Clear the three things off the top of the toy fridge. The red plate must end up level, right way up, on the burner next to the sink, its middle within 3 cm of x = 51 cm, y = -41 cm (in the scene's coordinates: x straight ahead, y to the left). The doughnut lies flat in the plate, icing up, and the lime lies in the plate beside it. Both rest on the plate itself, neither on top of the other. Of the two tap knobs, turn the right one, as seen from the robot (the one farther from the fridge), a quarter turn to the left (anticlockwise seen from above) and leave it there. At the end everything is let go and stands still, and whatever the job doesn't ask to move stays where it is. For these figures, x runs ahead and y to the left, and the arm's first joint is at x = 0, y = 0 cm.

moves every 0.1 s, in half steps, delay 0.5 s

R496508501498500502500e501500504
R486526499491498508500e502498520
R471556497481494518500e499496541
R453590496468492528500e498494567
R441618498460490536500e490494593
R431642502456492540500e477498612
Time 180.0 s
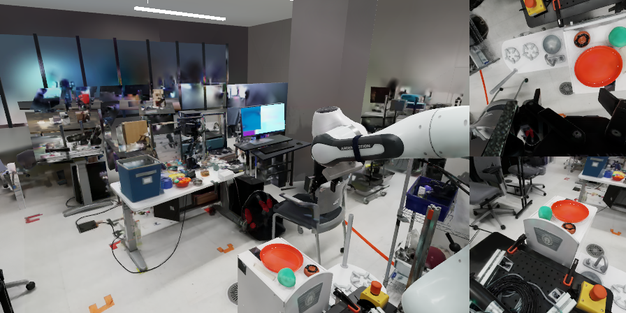C518 R585617480512597520408519466089e631545360

R428656505455496543500e461502625
R432664508458500540500e444510628
R442666516464506537500e427518625
R458662526471510532500e413524615
R476652537480516526500e402532601
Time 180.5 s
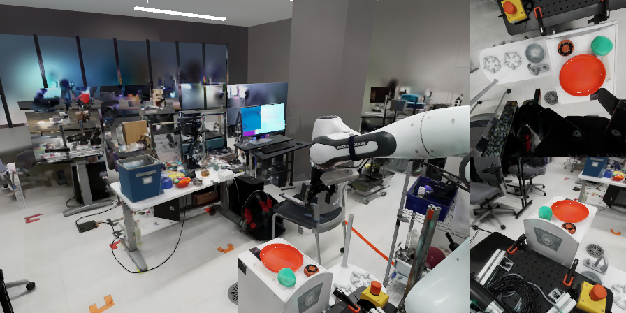C518 R578630477499600504408500462089e630544367

R497638549491518520500e395536584
R511618563502520514500e387538563
R524598575513520506500e384540543
R535578581520518498500e387540528
R538554578524514496500e401536516
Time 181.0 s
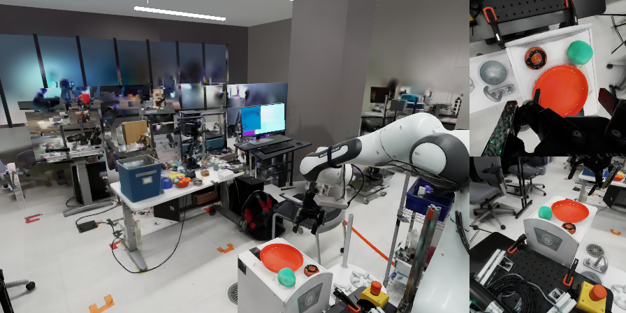C518 R568663477472593477411466470089e619546389

R533532569521510494500e420530506
R524516555517506495500e441524502
R511504541511504496500e462516501
R503498528510502498500
R500496520506500499500
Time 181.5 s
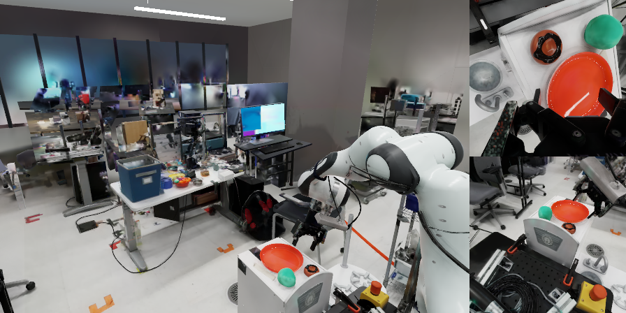C518 R571681485463591483410460481089e605551398

R499496516
R501496516
R500496514
R501498508
hold
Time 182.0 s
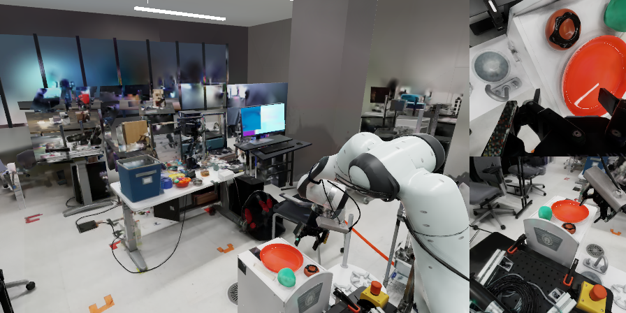C518 R575684491465593490409464482089e596555399

hold
hold
hold
hold
hold
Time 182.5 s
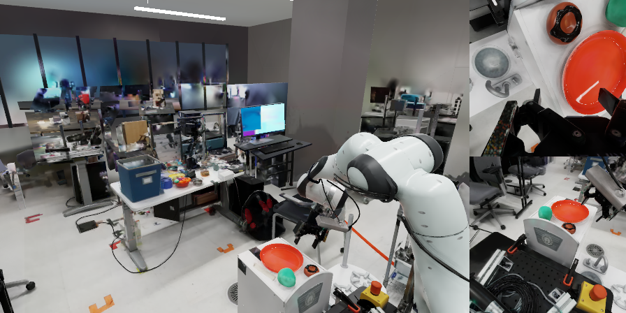C518 R575683493465593492409464481089e595555399

R496508499500500500460
R493516497500500500460
R491524495500500500460
R489532494502500500460
R489536494502500500460
R491538494500500500469
R493538493500500500479
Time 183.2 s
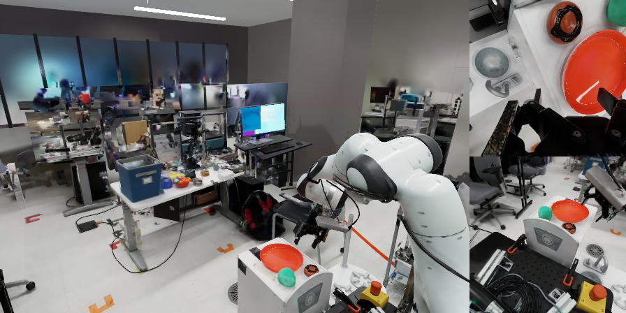C518 R575684493465593492409464481082e594555399

R495534495500500500489
R497528496
R498524498
R500516500
R502510500
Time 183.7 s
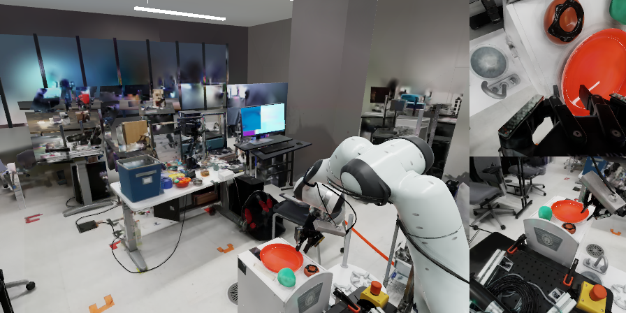C518 R572689492465593493409464480029e591558400

R502506502500500500474
R500504502500500502474
R500504502500500502476
R500504502500500502486
hold
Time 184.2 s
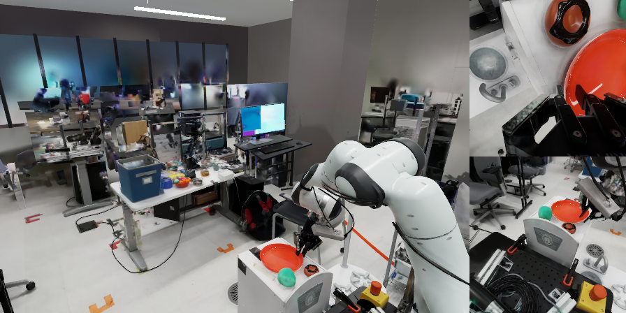C518 R571692491466594493409465480027e588559401

hold
hold
R499500496
R499500496
R499500496
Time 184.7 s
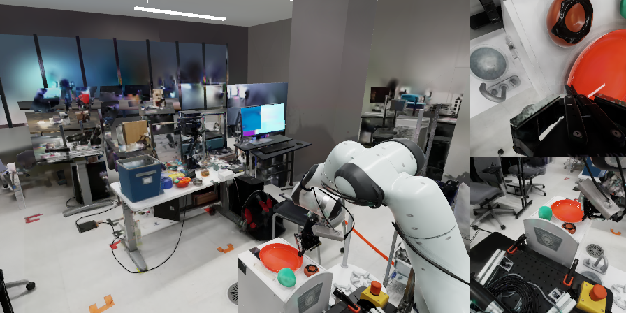C518 R572693492465594493409465480003e588560401

R499500496
R499500496
R496488503
R494474509
R491450518
R490426526
R497406527
R500394520
R501402508492502503498
R504414497492502503498
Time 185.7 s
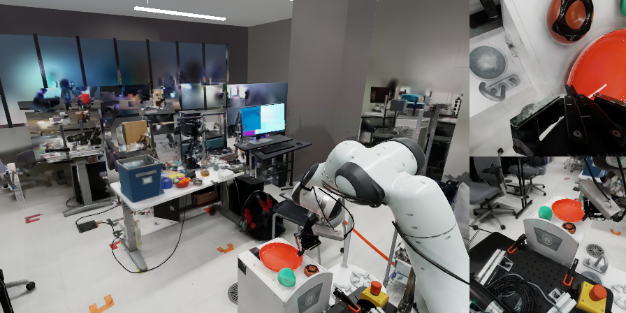C518 R571692493465593494409464479003e590559402

R502440487490502502498
R499462482490502500498
R496476480490502500498
R497484482491502497498
R499484484491500497498
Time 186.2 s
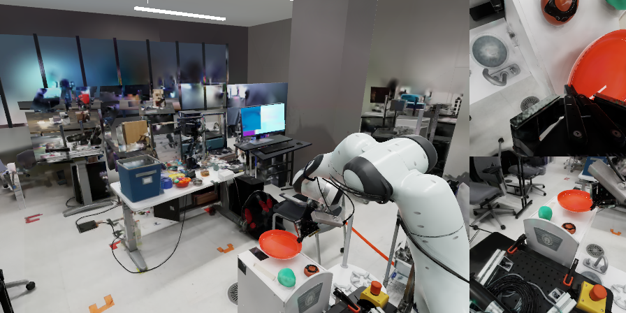C518 R571679500465594496409465478003e593556400

R499484484491500497498
R500486488
R499488494
R499492496
R500496498
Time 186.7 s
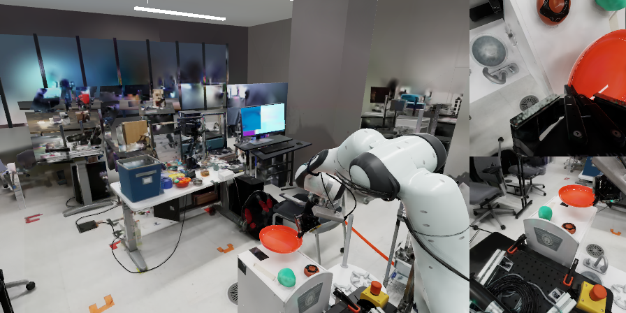C518 R572675499465593495409464479003e597554399

hold
hold
hold
hold
R518502507
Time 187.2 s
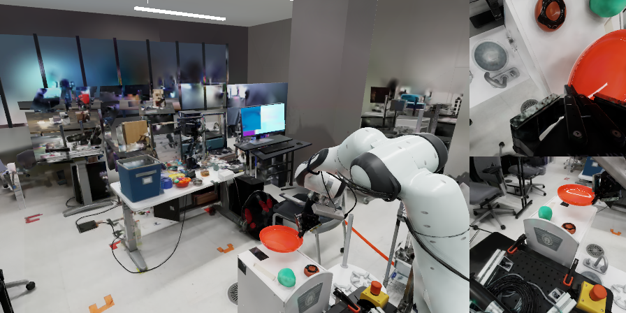C518 R572673498465594492408465481003e597554398

R537504516
R565506525500504502498
R589510535502506502498
R613514543502510502498
R626518549502514500498
R639522552502518500498
R646526557502522500498
R651530560502526500498
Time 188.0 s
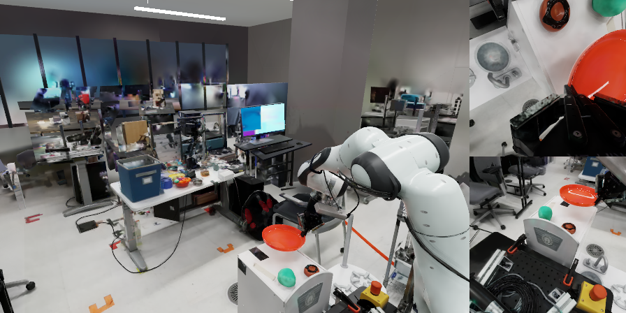C518 R576673499465593493408464483003e598554399

R653532560502528500498
R653536560502530500498
R651538560502532500498
R649542561502532498498
R647548559502534498498
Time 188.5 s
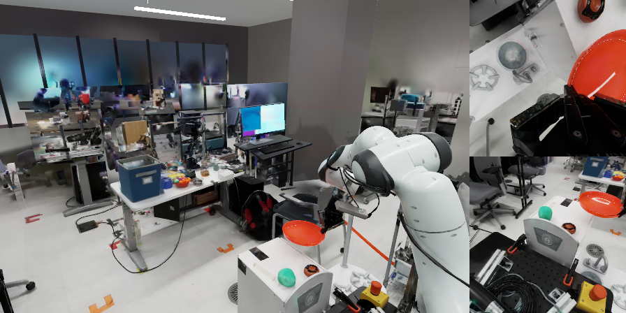C518 R604674507463593498407463497003e602556406

R642562558500534498498
R640576556500534500498
R629604550500534500498
R620626544500536498498
R595654530498534498498
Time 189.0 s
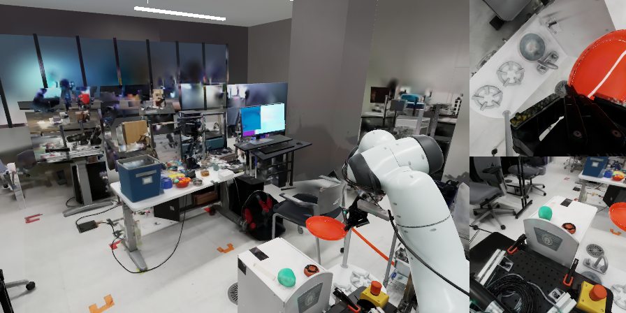C518 R633676515463593507409463518003e605562417

R577676521499534496498
R555692513499532494498
R541702505501532494498
R533704500501528494498
R530704499503526493498
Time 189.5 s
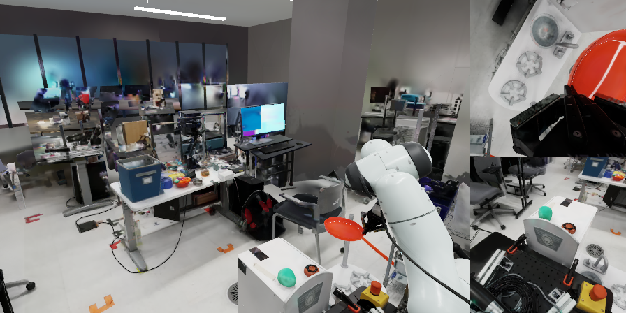C518 R655689520464592516417461539003e609572430

R532702498503522493498
R532700498503520493498
R535692500503514491498
R535686502503508491498
R535674504503504491498
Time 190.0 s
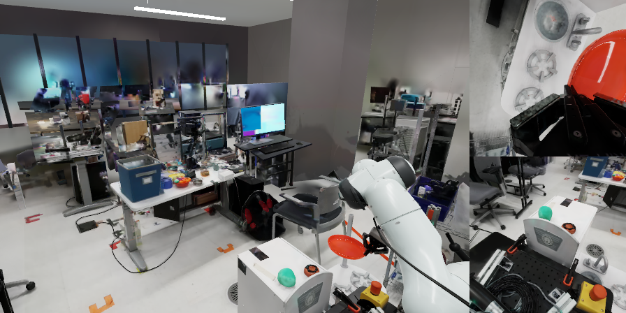C518 R658720520467592521426461555003e610589441

R535664504503502493498
R535652502503502493498
R535642502505502493498
R533626500505502493498
R530616499505502493498
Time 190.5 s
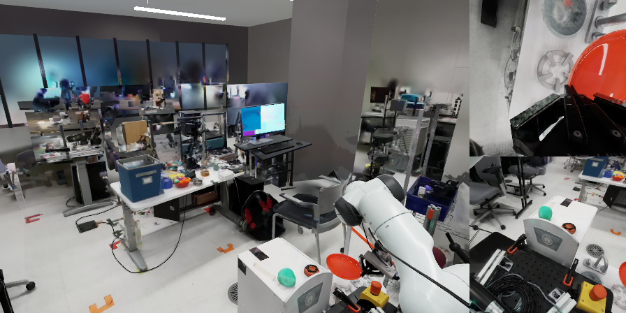C518 R658749519469592523431461561003e612608449

R530600497505502493498
R530588495505502493498
R529574493503502495498
R529564491503504495498
R527552489503504495498
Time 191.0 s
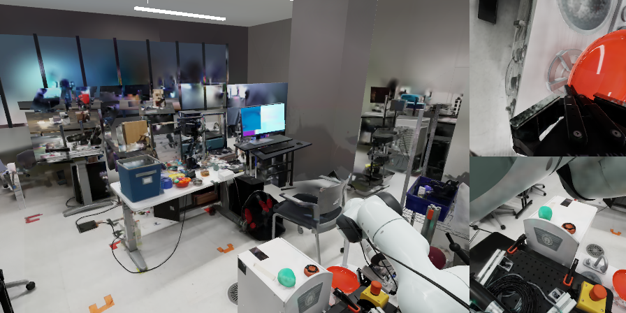C518 R659768520469592523431462561003e616623452

R526544487503506495498e529524501
R524540488503506495498e526520499
R524538486503506495498
R523534484503504495498
R525534481501502496498
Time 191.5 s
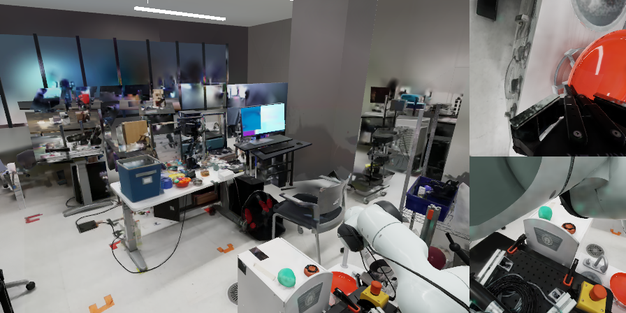C518 R660775521469592523430462560003e618631452

R521530482
R514522489
R508514497
R500504502
hold
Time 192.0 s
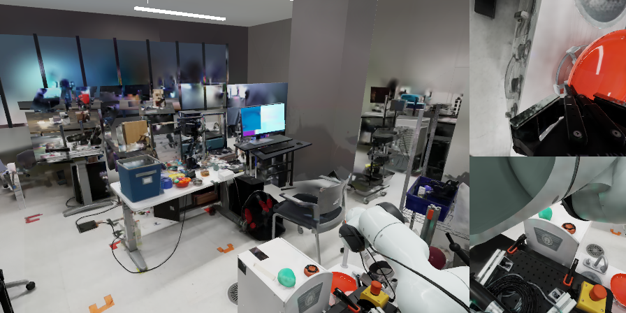C518 R661777521470592524430462561003e620632452

R496502501
R498502498
R498502498
R497502496500500498522
R497502496500500498522
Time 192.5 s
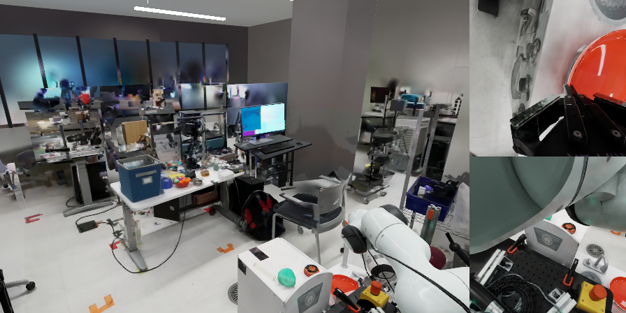C518 R663780520471592524430462561003e622633452

R497502496500500498520
R500498498500500498511
R506478497
R511460494e505458503
R507434493498500502500e501436504
R501410492497498505500
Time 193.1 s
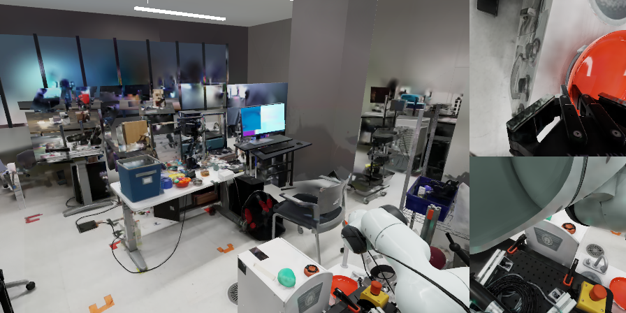C518 R663781520471593525430462561023e622634452

R464406502490494510500
R425410513485492517500
R384432523476488523476
R360452525468486526476
R352472526464484529479
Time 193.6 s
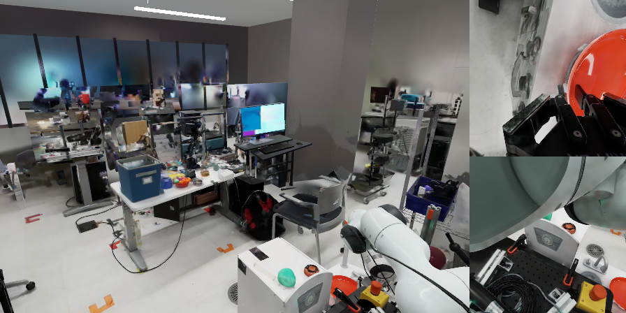C518 R664778521473593525429463560025e621632452

R355486530463482529488
R367498528464482527500
R374510524463482523500
R387520514469486520500
R397522506472488515500
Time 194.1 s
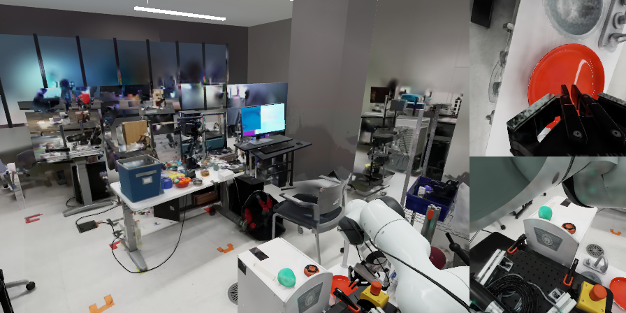C518 R644767528460591513429461558003e618627452

R416522497479494510500
R432516492483496507500
R451510486487498504500e508516499
R462504482488498502500e506502501
R481498485490500500500
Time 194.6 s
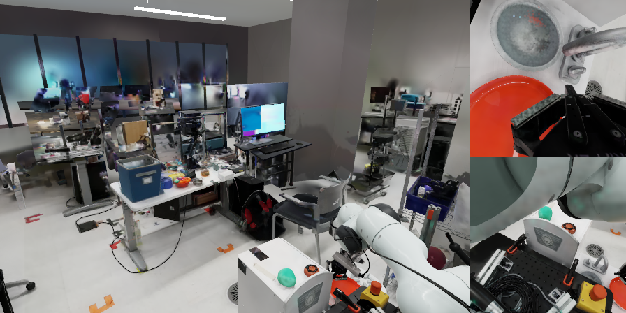C518 R620766533448586496428459556001e616633451

R499492492492502499500
R507488495492504499500
R511488496492504499500
R511488496492502499500
R509488496492502499500
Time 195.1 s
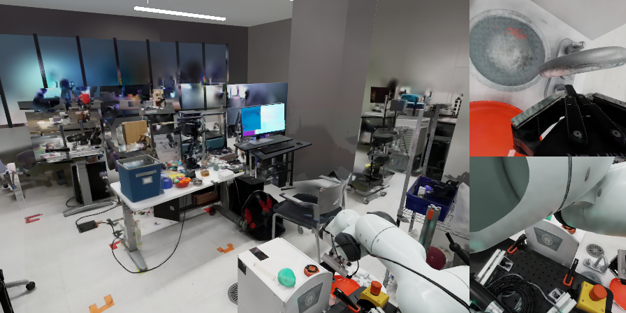C518 R606771533445583490428459555000e616640450

R506486497494502501500
R501488496
R499490494
R497492492
R497494492
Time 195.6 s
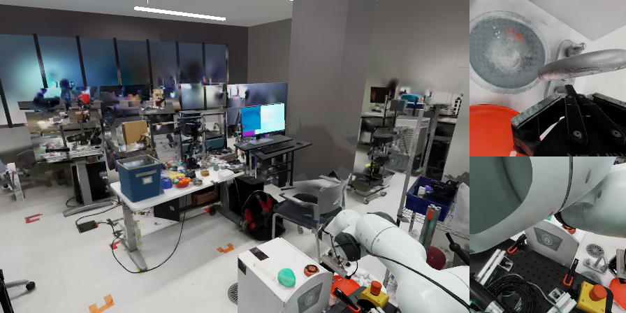C518 R607771532446584489427461556001e616640450

R497498492
R499500494
R501500496
R501500496
hold
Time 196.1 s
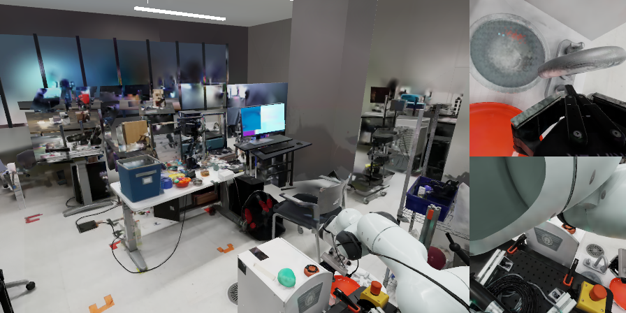C518 R607770533446583488428461558000e617639451

hold
hold
hold
hold
hold
hold
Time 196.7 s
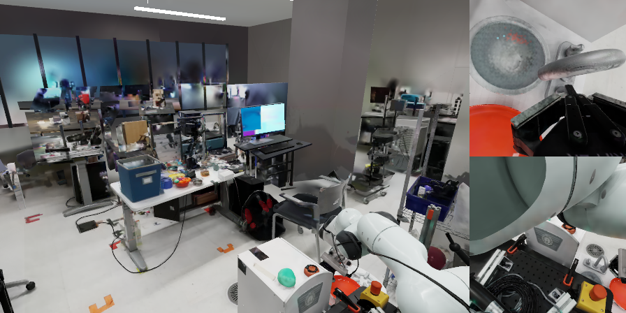C518 R607770532445583487428461558000e617639451

R495508495
R490514492
R490522490
R490528492
R493532497
R498538500
R501542504
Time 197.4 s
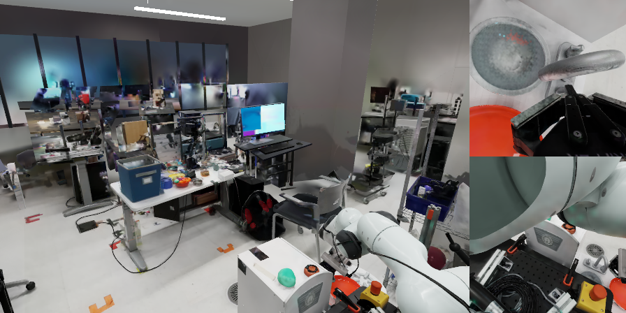C518 R606770531445583487428462558000e617639451

R503546508
R502546512506500497500e523542494
R502546512e525546493
R502542512
R504534511
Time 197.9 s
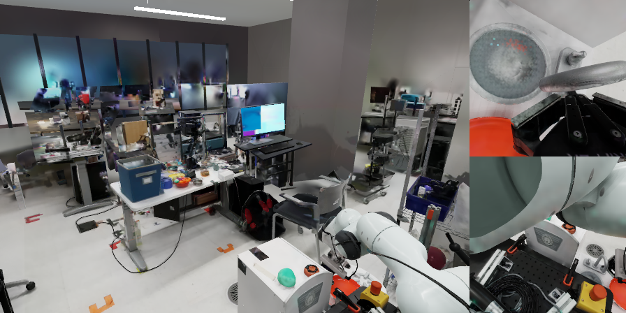C518 R604771529444582486429462559000e616639451

R511532518507502495500
R517528527511502492500
R525526538516500485500
R530524545521498482500
R529522550524498477500
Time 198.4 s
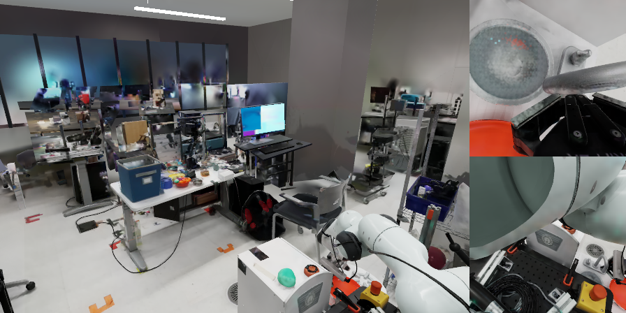C518 R604775528445582486428461558000e618641450

R530520552526496477500
R521518549521498480500e493512497
R512514545516498485500
R501512538510500490500
R494510538509502492500
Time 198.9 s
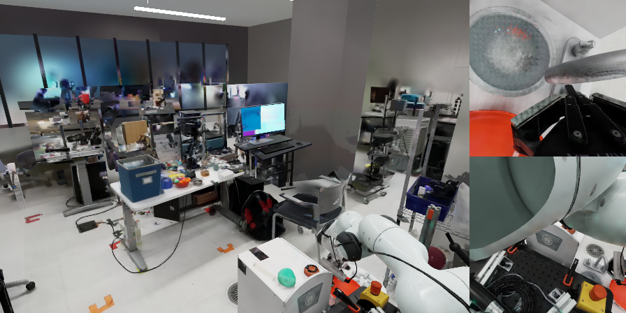C518 R607776533449586492426461555000e617642450

R490510534507502495500
R486512535508504497500
R484512535506504497500
R484514533506504497500
R484514533508504499500
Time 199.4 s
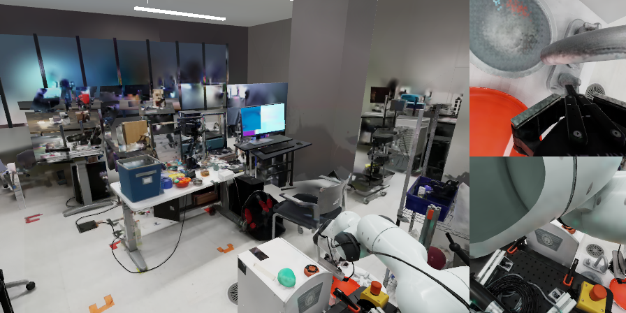C518 R608777537456590497422464551000e616642450

R484514533508504499500
R484514533508504499500
R484514533508504499500
R484514533508504499500
R484514533508504499500
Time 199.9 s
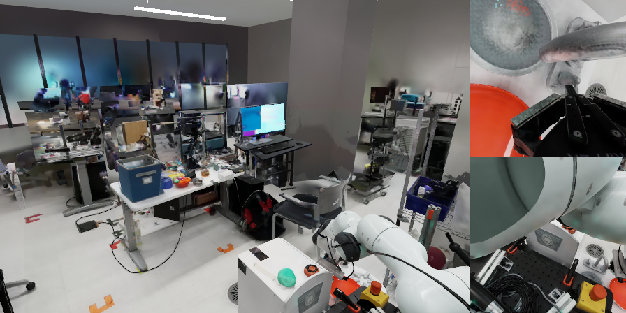C518 R608776538457590496421465550000e616641450

R497496529508504499500
R511476527508504499500
R528440530508504499500
R542408529506504499500
R555370523506500499500
R559346512504496499500
R548328485504484497500
R538320463505476493500
R521320437506466491500
R510324419506462489500
